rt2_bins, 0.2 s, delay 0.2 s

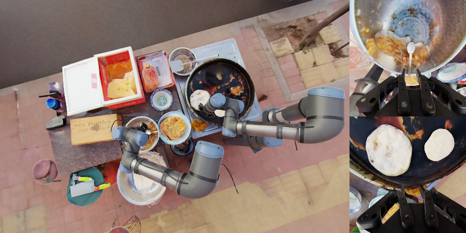R 386 20 100, -1 11 -99, -94 -35 -3, 44. L 471 435 132, -16 -39 -91, 93 -37 0, 34. Camera 315 306 1250, 14 -7 -99, -52 -85 -1

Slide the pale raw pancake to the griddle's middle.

0 128 128 117 128 128 128 125 128 128 128 128 128 128 156
